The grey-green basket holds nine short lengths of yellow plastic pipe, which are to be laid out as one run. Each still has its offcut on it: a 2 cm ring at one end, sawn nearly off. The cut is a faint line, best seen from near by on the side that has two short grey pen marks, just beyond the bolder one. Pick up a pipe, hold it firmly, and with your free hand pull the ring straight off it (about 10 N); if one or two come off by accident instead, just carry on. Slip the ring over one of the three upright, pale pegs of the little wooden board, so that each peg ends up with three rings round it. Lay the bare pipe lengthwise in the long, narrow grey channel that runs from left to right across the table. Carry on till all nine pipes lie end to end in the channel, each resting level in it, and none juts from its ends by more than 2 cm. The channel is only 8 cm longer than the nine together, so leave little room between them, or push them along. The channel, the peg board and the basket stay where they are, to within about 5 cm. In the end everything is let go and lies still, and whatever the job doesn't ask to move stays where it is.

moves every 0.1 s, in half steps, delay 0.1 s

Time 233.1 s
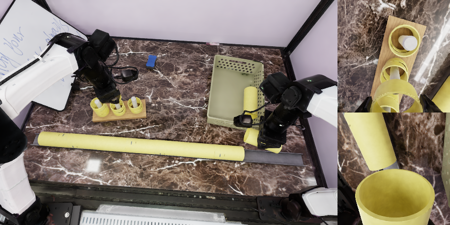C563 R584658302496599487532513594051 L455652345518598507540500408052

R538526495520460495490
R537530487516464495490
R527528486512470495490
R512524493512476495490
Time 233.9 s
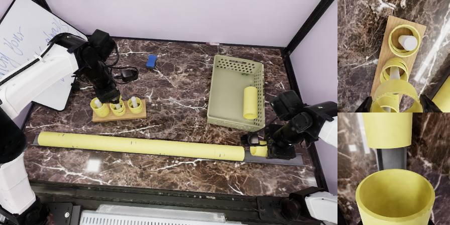C563 R589666297498600498510502599051 L455652345517598507540500408052

R490512497502494496490
R490514497
R494512496
R498508496
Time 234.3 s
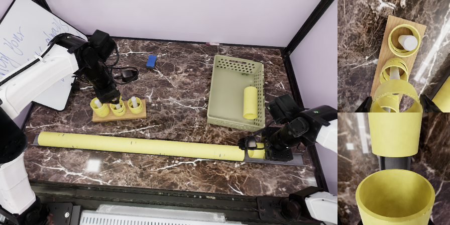C563 R587667297498600499507501600051 L455652345517598507540500408052

R500506498
R502504498
R502504498
R504504498
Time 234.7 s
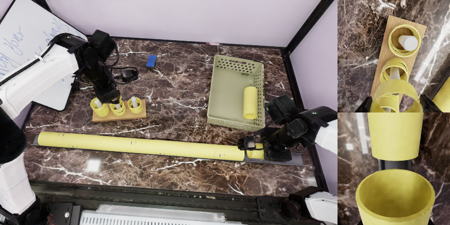C563 R587667297498600499508501600051 L455652345518598507540500408052

R502504498
R502504498
R502504498
hold
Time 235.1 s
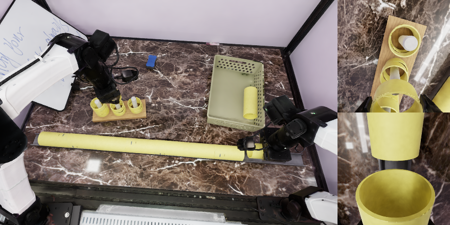C563 R587668297500600499508501600051 L455652345518598507540500408052

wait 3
R500504500 L500506500
R498510500 L500512500
R496522500 L500526500
R494532500 L502536502
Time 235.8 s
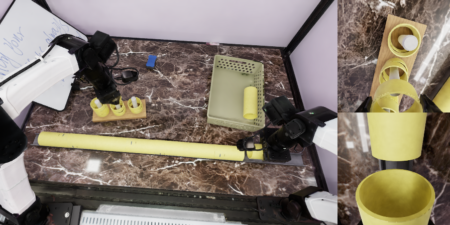C563 R587669296500600498508502600051 L455654345517598507540499408052

R488538503 L502544504
R482542505502500504490 L505546508
R479536510504500504490 L505538512
R479530510506502504490 L505530512506500498490
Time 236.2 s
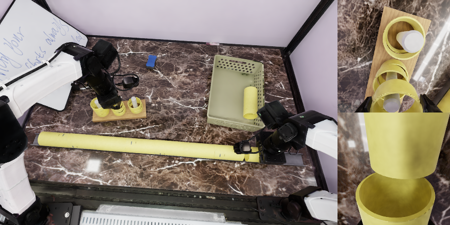C563 R586676296501600497507503600051 L454663344516598505540498408052

R481520511506502504490 L505516512506500498490
R483514511504502504490 L505506510506500498490
R489508509 L505498510
R492504505 L502498506
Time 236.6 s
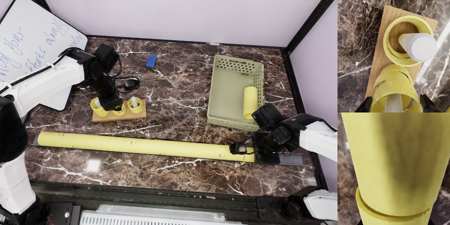C563 R584679297500600499508501600051 L455664345517598507540499408052

R494500502
R496500500
R496500500500500502514 L500498502502500500522
R496500500500500502514 L500498500502500500522
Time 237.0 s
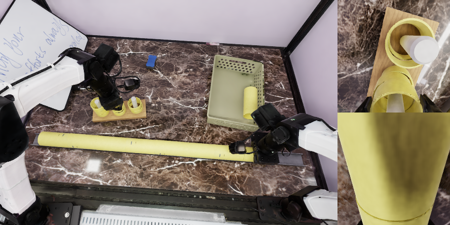C563 R584679297500600499508501600051 L455664345518598507540500408052

R496500500502500502514 L500498500500500500521
L500496502
L500492502
L500492502
